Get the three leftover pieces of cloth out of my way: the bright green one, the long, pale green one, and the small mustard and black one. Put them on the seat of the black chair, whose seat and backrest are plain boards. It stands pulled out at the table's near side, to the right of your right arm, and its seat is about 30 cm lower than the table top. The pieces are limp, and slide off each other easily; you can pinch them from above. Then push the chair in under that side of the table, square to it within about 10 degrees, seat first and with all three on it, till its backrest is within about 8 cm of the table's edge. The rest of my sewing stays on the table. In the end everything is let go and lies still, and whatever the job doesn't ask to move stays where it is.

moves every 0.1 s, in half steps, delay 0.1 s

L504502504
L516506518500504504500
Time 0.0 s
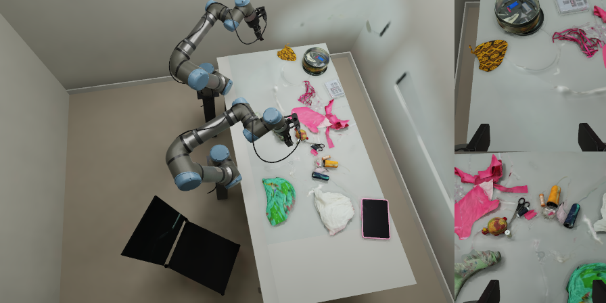C567 R583859428546588509517501401088 L554861608546588506513500401088

L531514541502508508500
L551524563502512512500
L566538580504516514500
L584556594504518516500
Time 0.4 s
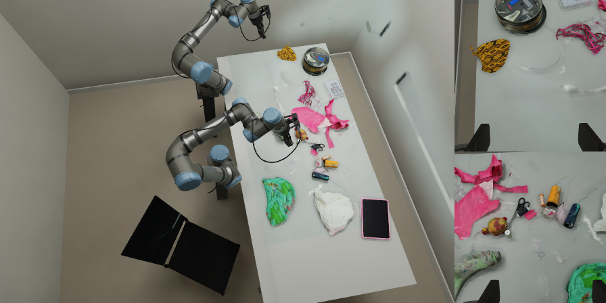C567 R583859428546588509517501401088 L561865616542591505508501400088

L598576602504522520500
L610598605503524522500
L616620603503526522500
L620642597505528522500
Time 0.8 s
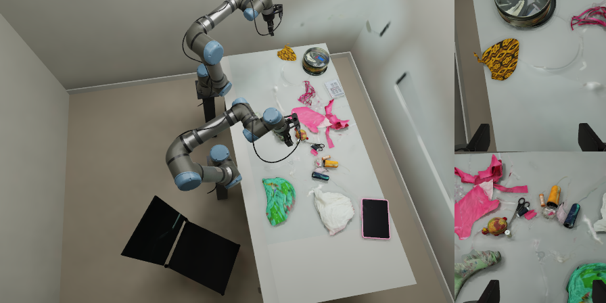C567 R583859428546588509517501401088 L579880635530595501494503400088

L618662589503528524500
L614680577503530524500
L607690563503528522500
L595690548504526520500
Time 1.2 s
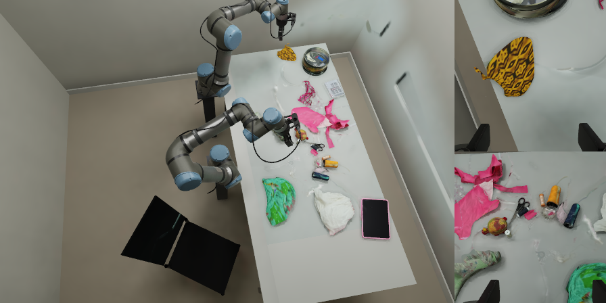C567 R583859428546588509517501401088 L600911650516599499475503403088

L579682534504524520500
L563668524502522518500
L550644513502520514500
L534610507500514510500
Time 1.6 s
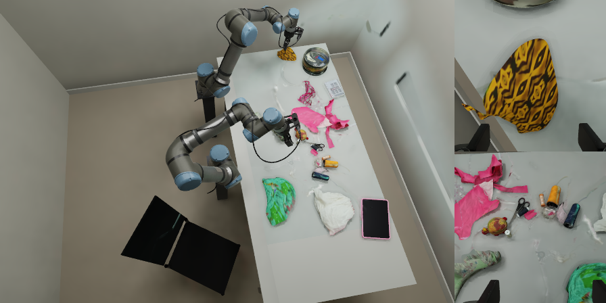C567 R583859428546588509517501401088 L614943656503600500461501408088

L520568502502508506500
L510530500
L504506500
hold
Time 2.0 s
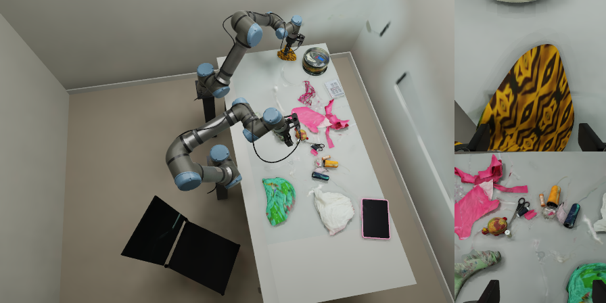C567 R583859428546588509517501401088 L617955657500600500456500410088

hold
hold
L500502502500502500473
L500504504500502500473
L500504504500502500474
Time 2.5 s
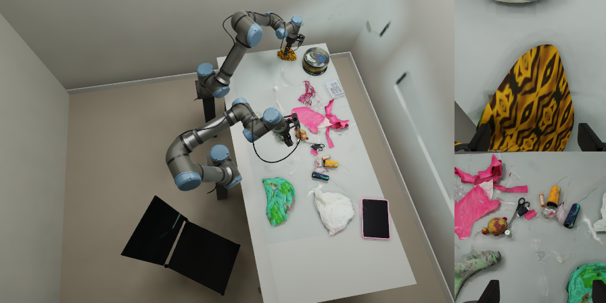C567 R583859428546588509517501401088 L617955657500600500456500410079

L500504504500502500490
L500504504
L500506504
L498506504500502500500
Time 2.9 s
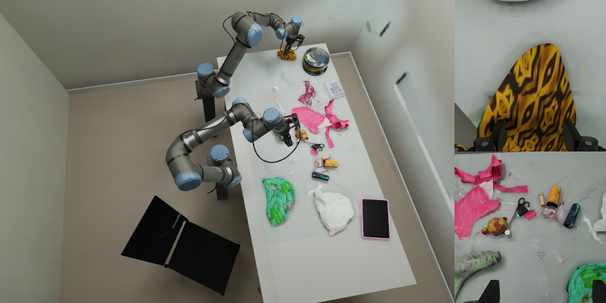C567 R583859428546588509517501401088 L617956657500600500454500411061

L498506504
L498506504
L498506504500502500500
L498506502
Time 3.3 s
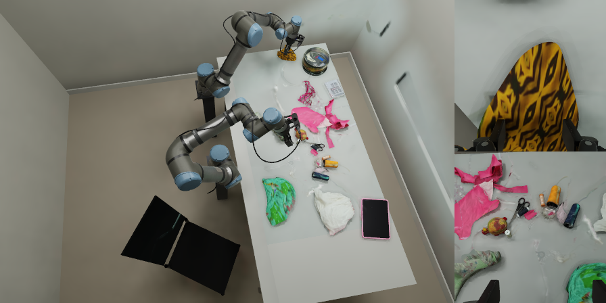C567 R583859428546588509517501401088 L617957658500600500454500411061

L498506502
L498508500
L498508500
L498508500
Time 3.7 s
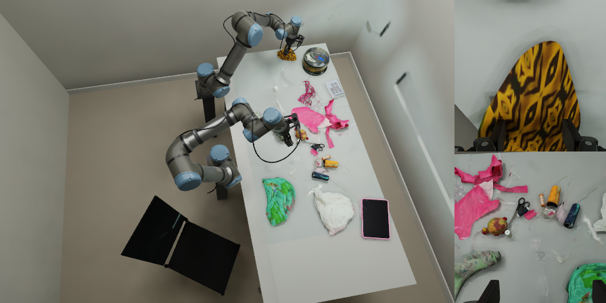C567 R583859428546588509517501401088 L617958658500600500453500412061

L498506500
L498506500
L498508500
L498508500
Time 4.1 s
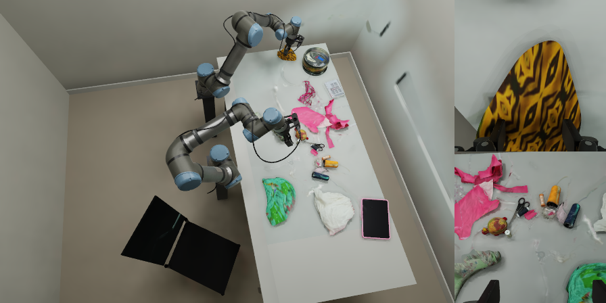C567 R583859428546588509517501401088 L617958658500600500453500412061

L498508500
L498508500
L498508502
L498508502
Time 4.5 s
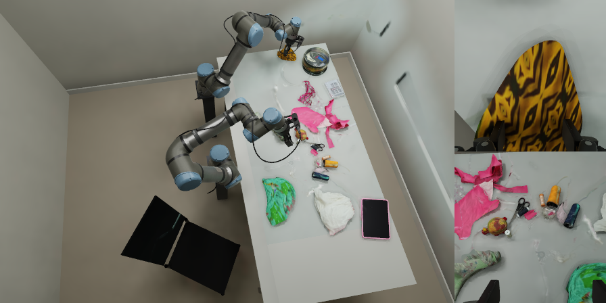C567 R583859428546588509517501401088 L617959658500600500453500412061

L500506500
L500508500
L500508500
L500508500
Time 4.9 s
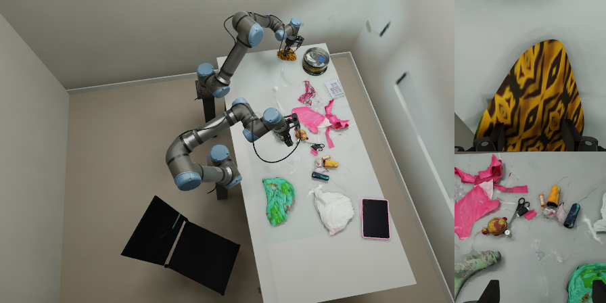C567 R583859428546588509517501401088 L617960658500600500453500412061

L498506500
L498506500
L498506498
L498508500
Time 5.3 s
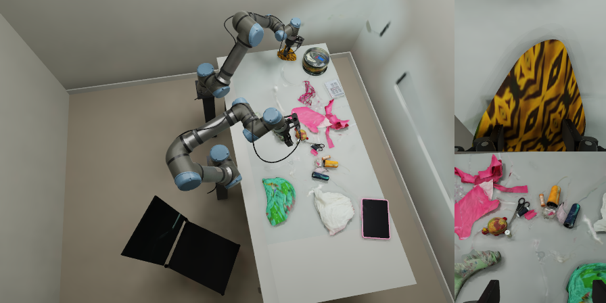C567 R583859428546588509517501401088 L617961658500600500453500412061

L498508500
L500508500
L498506500
L498508500
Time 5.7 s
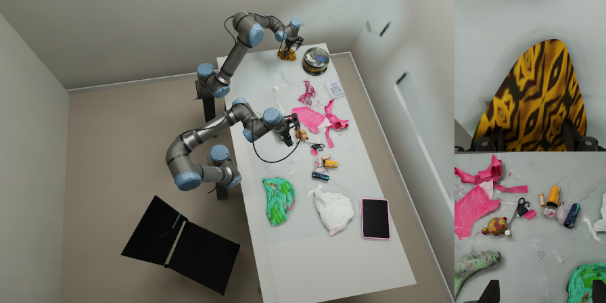C567 R583859428546588509517501401088 L617962658500600500453500412061

L498508500
L498508500
L500500500
hold
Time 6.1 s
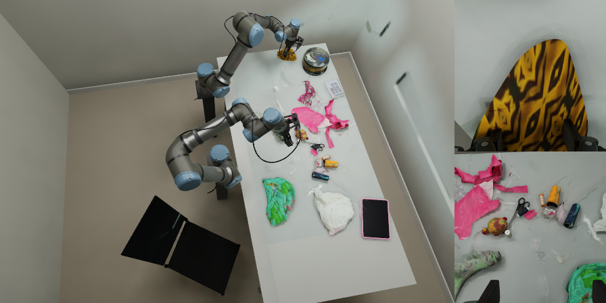C567 R583859428546588509517501401088 L617963658500600501453500412061

hold
hold
L500502500500500500460
L500502500500500500460
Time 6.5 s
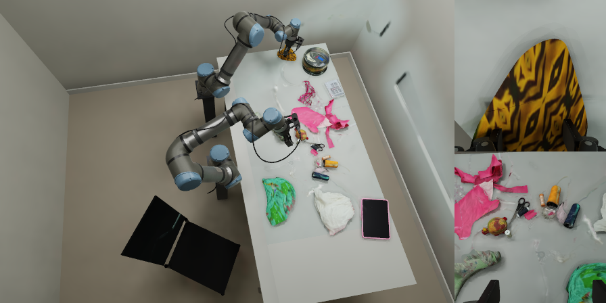C567 R583859428546588509517501401088 L617963658500600500453500412060

L500502500500500500460
L500502500500500500460
L498502498500500500464
L498502498500500500464
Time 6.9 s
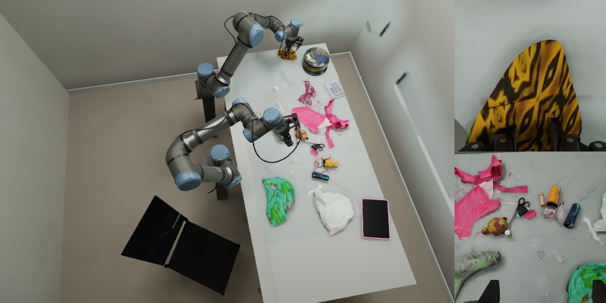C567 R583859428546588509517501401088 L618962659500600501453501412036

L498502498500500500464
hold
hold
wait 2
L498474498
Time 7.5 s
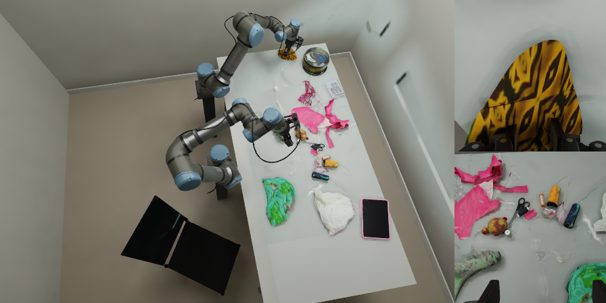C567 R583859428546588509517501401088 L617963659500600501453501412036

L496450496
L487414476
L479398457
L469390439
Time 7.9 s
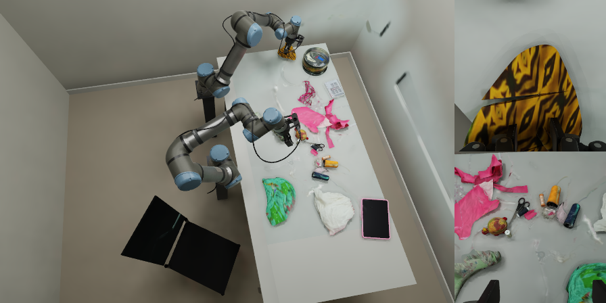C567 R583859428546588509517501401088 L616953656500600500453500412035

L468396435
L479434457
L490470482
hold
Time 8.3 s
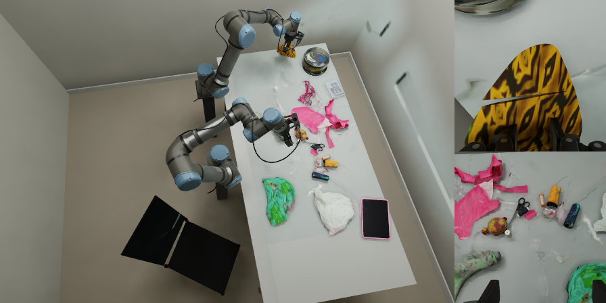C567 R583859428546588509517501401088 L611938646500600500453500412035

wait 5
L498500484
L491506438500496500490
L479514373500492500490
L460524315500488500490
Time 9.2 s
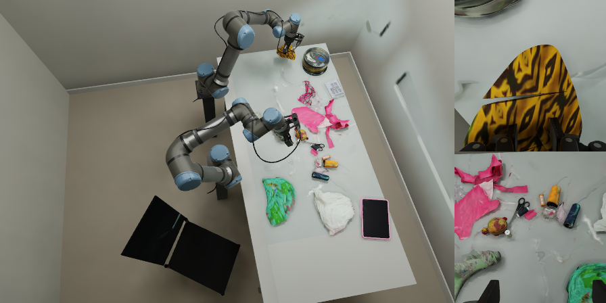C567 R583859428546588509517501401088 L609939640500600501454500411035

L435532278500486500490
L408538260498484500490
L380542261498484500490
L359544277500484500490
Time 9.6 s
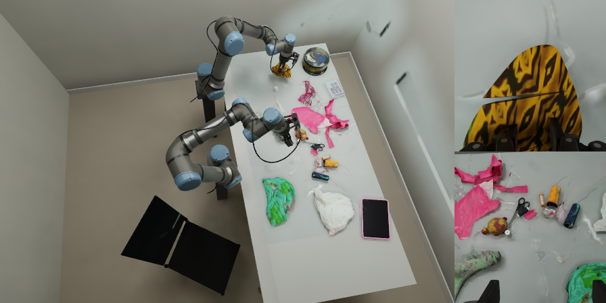C567 R583859428546588509517501401088 L596945600500600500463500407035

L351544304500484500490
L358540345500486500490
L383534387500488500490
L424522432500494500490
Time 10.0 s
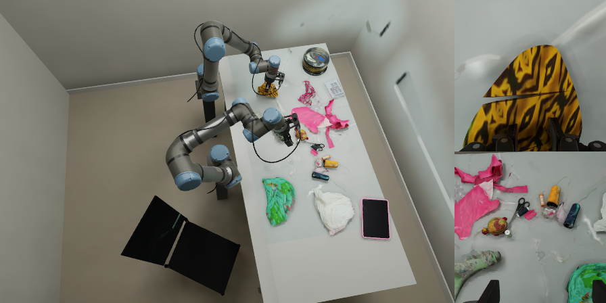C567 R583859428546588509517501401088 L570953566500600500472500404035

L467510471
L492502494
hold
hold
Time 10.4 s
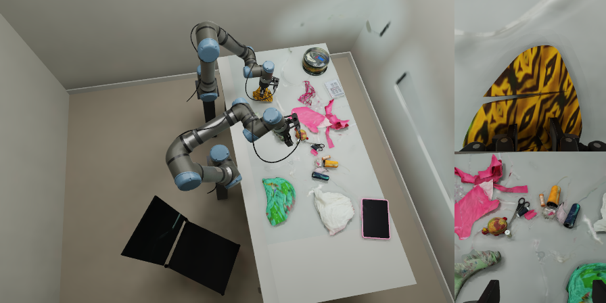C567 R583859428546588509517501401088 L563955560500600500474500404035

hold
L500512498
L500524498
L500534498
L500534500
L500526500
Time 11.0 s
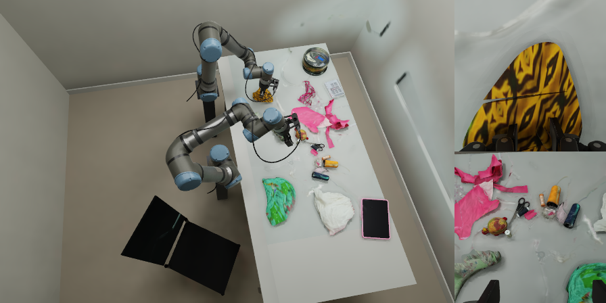C567 R583859428546588509517501401088 L563959560500600500473500404034

L498512500500500500530
L498502500500500500530
L498496500500500500530
L500494500500500500522
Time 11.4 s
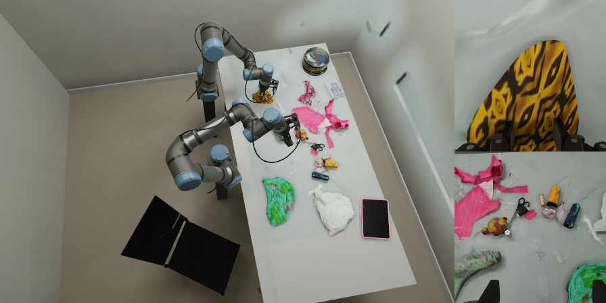C567 R583859428546588509517501401088 L563961560500600500473500404048

L500470502500500500510
L502446502
L502410516
L501394530
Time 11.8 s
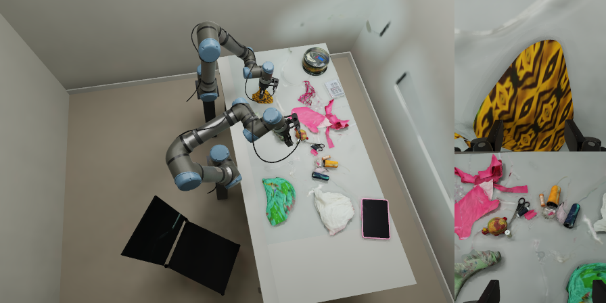C567 R583859428546588509517501401088 L563954560499600500473500404064

L499390558500496500505
L498398572500492500505
L496406584500490500509
L496408586500492498500
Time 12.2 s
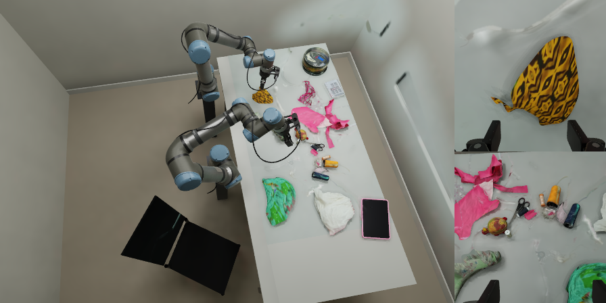C567 R583859428546588509517501401088 L562935570499600500476500403069

L496410588500494500508
L496408588500494500500
L496408586500494500507
L496410588500492498500
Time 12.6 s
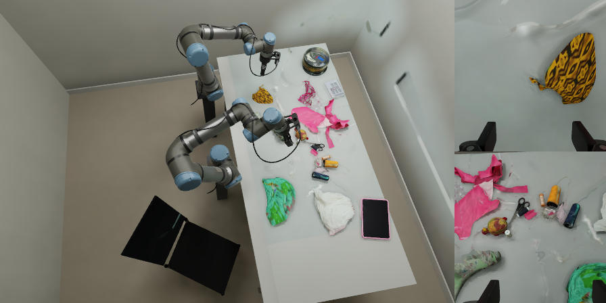C567 R583859428546588509517501401088 L561919586499600500481499402077

L496410588500492500507
L496410588500492500500
L494408586502494500507
L494408588502494500500
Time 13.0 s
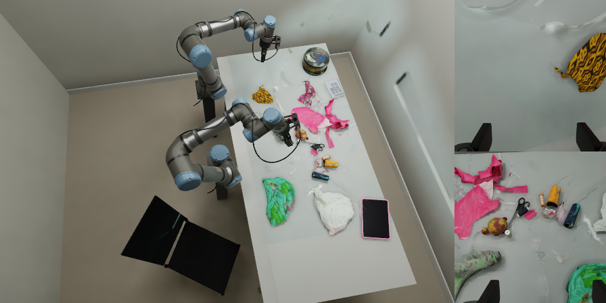C567 R583859428546588509517501401088 L560902602500600499485499401084

L497442556
L499478524
hold
hold
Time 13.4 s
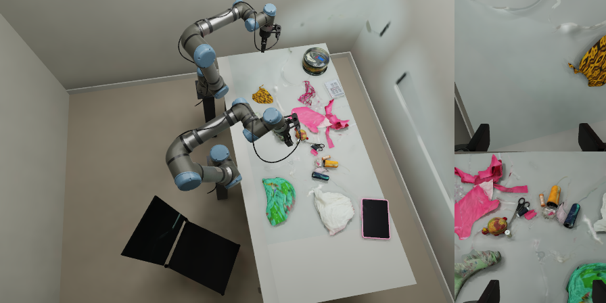C567 R583859428546588509517501401088 L560893611500600500488500401088

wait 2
R508510496
R530542483498502504500
R559588461494504508500
R580638430492504512500
R582678396492506514500
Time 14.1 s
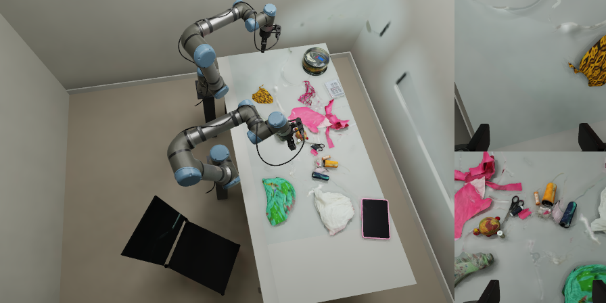C567 R590869423544590506515500401088 L560893611500600500488500401088

R567710362494506516500
R538730337496508518500
R498736324498506518500
R460728329500506516500
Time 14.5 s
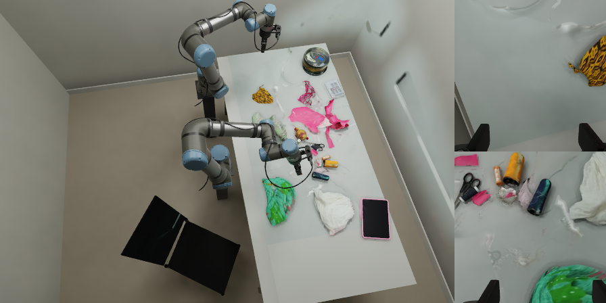C567 R600907397535594501511497401088 L560893611500600500488500401088

R430706346502506512500
R415674376504506510500
R420630410504506508500
R445580449504502506500
